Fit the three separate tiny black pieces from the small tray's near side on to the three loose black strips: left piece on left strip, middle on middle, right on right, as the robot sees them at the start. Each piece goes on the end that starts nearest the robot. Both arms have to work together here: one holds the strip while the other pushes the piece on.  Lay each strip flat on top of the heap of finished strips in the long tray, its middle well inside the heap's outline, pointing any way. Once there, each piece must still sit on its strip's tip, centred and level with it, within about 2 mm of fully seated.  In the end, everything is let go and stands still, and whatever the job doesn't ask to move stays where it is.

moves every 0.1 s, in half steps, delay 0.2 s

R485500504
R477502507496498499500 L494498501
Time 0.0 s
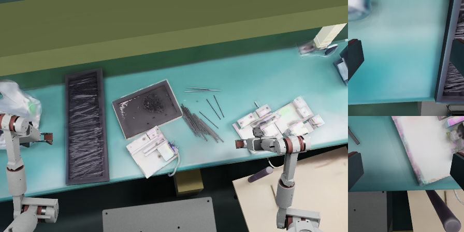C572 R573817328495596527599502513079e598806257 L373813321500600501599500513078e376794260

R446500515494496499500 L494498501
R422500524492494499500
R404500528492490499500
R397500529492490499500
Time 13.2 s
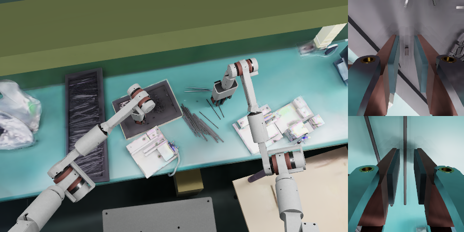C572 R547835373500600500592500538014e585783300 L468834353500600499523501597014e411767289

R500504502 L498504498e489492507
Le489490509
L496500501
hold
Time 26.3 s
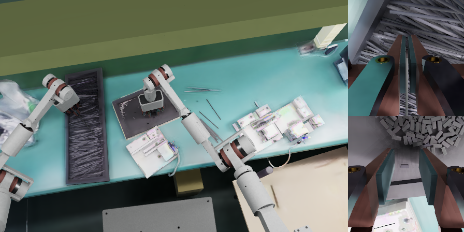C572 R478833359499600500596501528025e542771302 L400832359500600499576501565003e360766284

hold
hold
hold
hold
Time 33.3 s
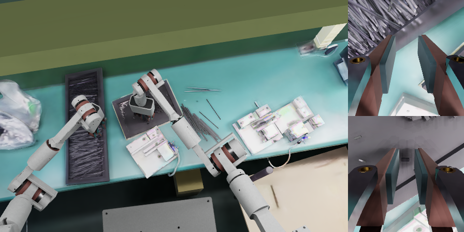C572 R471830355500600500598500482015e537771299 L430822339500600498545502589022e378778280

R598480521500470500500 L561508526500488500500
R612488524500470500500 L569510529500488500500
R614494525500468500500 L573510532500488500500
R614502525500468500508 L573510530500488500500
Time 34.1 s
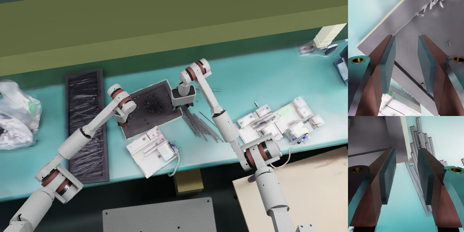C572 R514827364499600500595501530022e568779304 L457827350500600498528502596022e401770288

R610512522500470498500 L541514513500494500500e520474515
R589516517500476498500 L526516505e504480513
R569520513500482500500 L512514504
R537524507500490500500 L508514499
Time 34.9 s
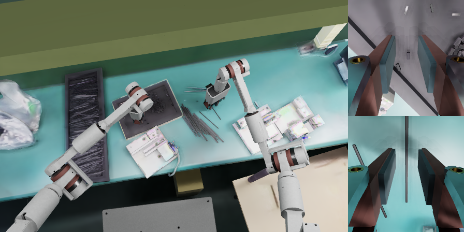C572 R541834370500600500584499554022e587782301 L467832354500600499523501597022e409765290

Le491496505
Le491496505
hold
hold
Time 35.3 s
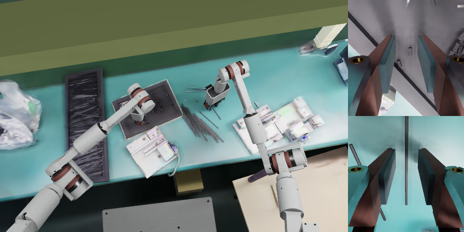C572 R541835369500600500584500554022e586783300 L468833353500600498523502597022e409765290

hold
hold
hold
R500502502500500500491 L498502504500500500492
R496502501500500500491 L497502506500500500491
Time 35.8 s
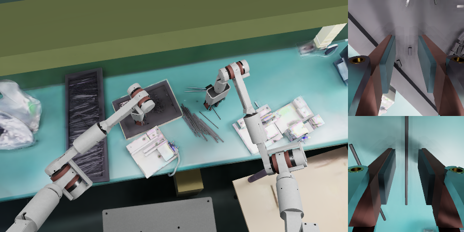C572 R541835369500600500584500554022e585783300 L468833353500600498523501597022e409765290

R498504500500500500494 L499502504500500500493
R500504500 L499500504
L499500506
L499502506
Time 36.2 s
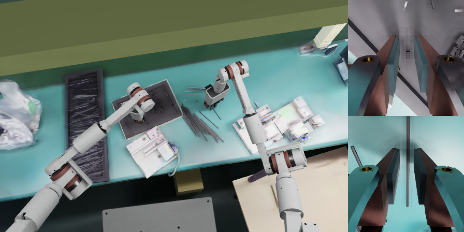C572 R540835369500600500584500554014e585783300 L467834354500600499523501597015e409764291

hold
hold
hold
hold
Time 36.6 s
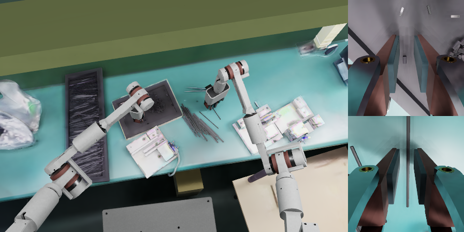C572 R540835369500600500584500554014e585783300 L467834355500600499523501597015e409764291

L502500498
L504500497
L505500495
L505502495
L502502496
L502502496
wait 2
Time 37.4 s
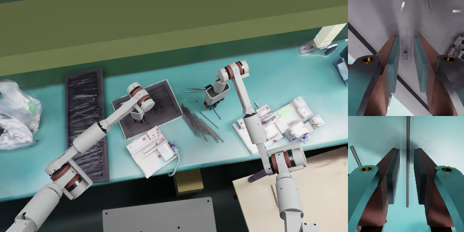C572 R540835369500600500584500554014e585783300 L468834354500600499523501597015e409764291

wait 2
R502502500 L502500498
R504502501 L504502499
R504502502 L504504501
R504502502 L502506500
R504504501 L502506498
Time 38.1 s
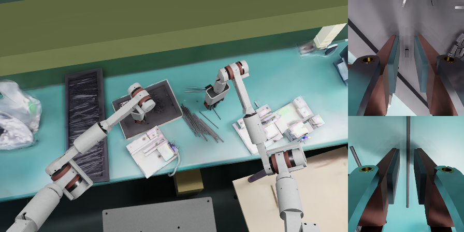C572 R540836369500600500584500554014e585783300 L468834354500600499523501597015e410765291

R502506500
R500504500
hold
hold
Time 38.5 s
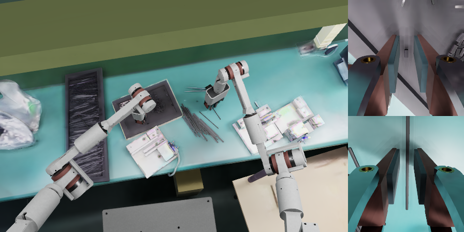C572 R540836370500600500584500554014e585783300 L468835354500600499522501597014e410765290

hold
R500502500500500500492
R500502500500500500492 L500498500
R500500500500500500495 L500500500500500500492
L500500500500500500492
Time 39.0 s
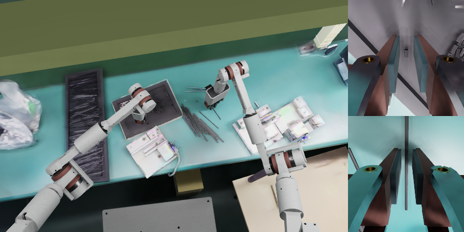C572 R540836370500600501584500554004e585783300 L468835354500600499522501597014e410765290

hold
hold
hold
hold
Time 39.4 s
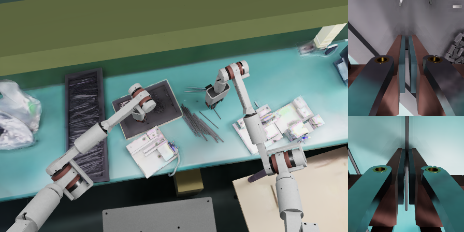C572 R540836370500600500584500554003e585783300 L469835354500600500522500597003e410765290

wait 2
R500496500
R500490500
R500482500 L500496500
R500476498500504500500 L500492500
R495476489502520502500 L502480500
R490478483503534504500 L504472499
R488484470503550504500 L515472496502500496500
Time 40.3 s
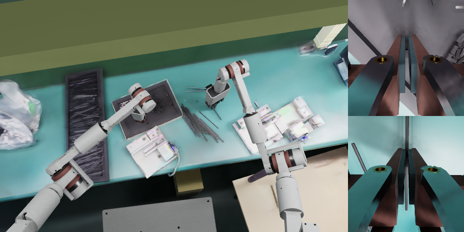C572 R540832369499600501588501548003e585784299 L468834353499600498523502597003e410764291

R484488464505562507500 L521474493503500494500
R481492459505566507500e468542452 L526476489503500494500
R481492459505566505500e460540450 L528478487503500494500
R479492459507566505500 L532480486503500494500
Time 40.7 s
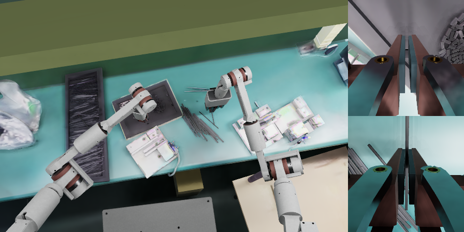C572 R538829362497600505600503505003e582789293 L472827352503600500523499597003e410764291

R481490459508566503500 L536482484503500492500e498502498
R481490459508566503500 L541490481503500490500e497508496
R479490459508566503500 L539494481503500490500
R481492457506566501500 L539500479503500490500
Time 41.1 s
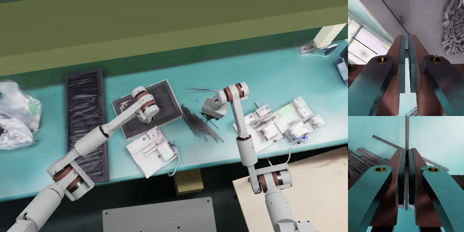C572 R535827354499599512589507456003e573796283 L481824348509600502523496597003e411766289

R481492459506566499500 L541506479503502490500
R479490459508566499500 L541512479503502490500
R479488459508566499500 L539512481503500490500
R479490459506566497500 L537514481503500490500
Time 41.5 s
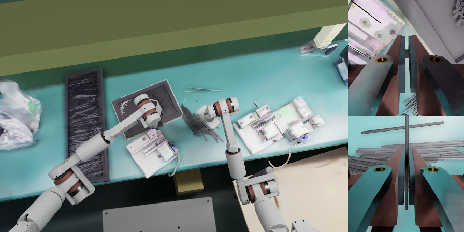C572 R532825346507598516555510417003e562799275 L488825344516599504523492597003e411770287

R479490459505566495500 L537514481503502490500
R479492461505564495500 L530512484503500494500
R478494465504560497500 L524510487502500496500
R477502477502546498500e472492498 L521506491
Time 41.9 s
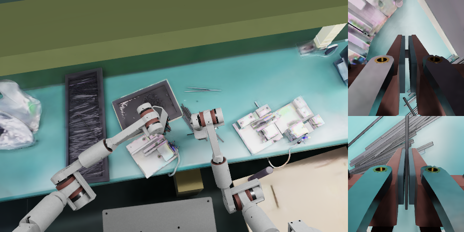C572 R528823338518597515508514401003e551799269 L495828340521597506522489597003e412774284

R477508489500534498500e487492508 L519506492
R486508500500520498500 L517504496
R490506501500510500500 L512502498
R494504501 L508500497
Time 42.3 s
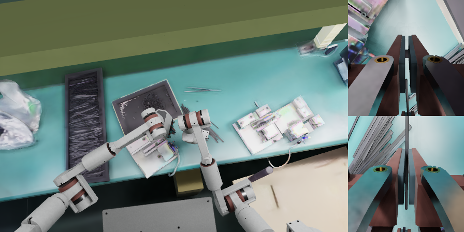C572 R525824334523597510481514403003e546798268 L500829339523597507523488597003e414775282

R496502501e520500519 L506500499
Re525500521 L504500501
R503498504 L504498501
hold
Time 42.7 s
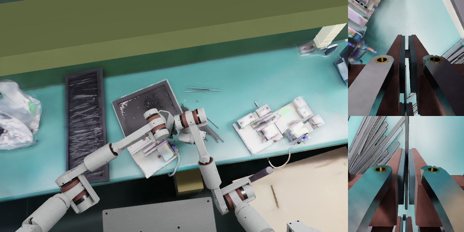C572 R523825334522597509479514403003e546798269 L501829338523597507523488597003e415775282

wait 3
L502500500
hold
R498498500 L502500498
R498498498e516500514
Re519500512
R504500502
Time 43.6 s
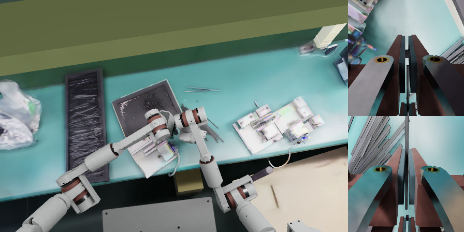C572 R522825334522597509479514403003e547797271 L502829338523597507523488597003e416775282

hold
hold
hold
hold
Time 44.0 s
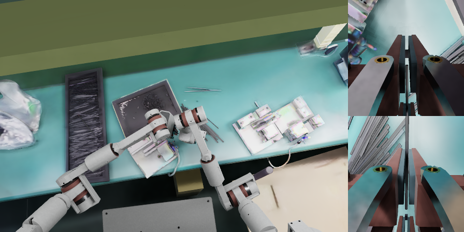C572 R523825334523597509479514403003e549797272 L502829338523597507523488597003e416775282

L502500500
L506498499
L506498499
L506498499
L506498499
L506498497
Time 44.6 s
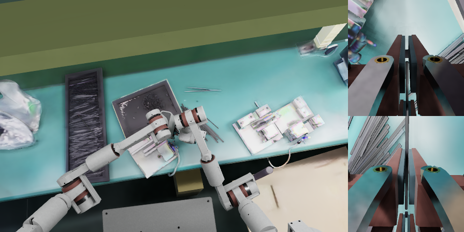C572 R523825334523597509479514403003e549797272 L503828338523597507523488597003e417774282

L506500497
L506500499
L504500499
hold
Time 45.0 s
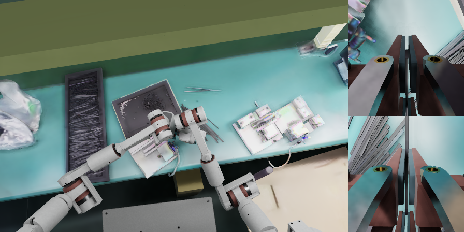C572 R523825334523597509479514403003e549797272 L504828338522597508523487597003e418774282

hold
hold
R500500500500500500526
R500500500500500500526
R500500500500500500517
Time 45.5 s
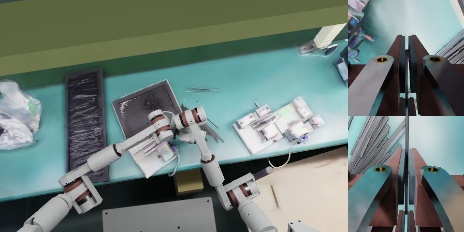C572 R523825334523597509479514403011e549797272 L504828338522597508523487597003e418774282

hold
hold
hold
hold
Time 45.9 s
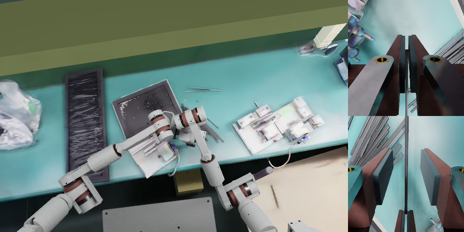C572 R523825334523597509479514403028e549797273 L504828338522597508523487597003e418774282

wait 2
R502494500
R504486499
R508472499 L494494501
R510462499 L488488502
R512460504499490504500e524490533 L475476507
R513462506497478506500e534490537 L464468510
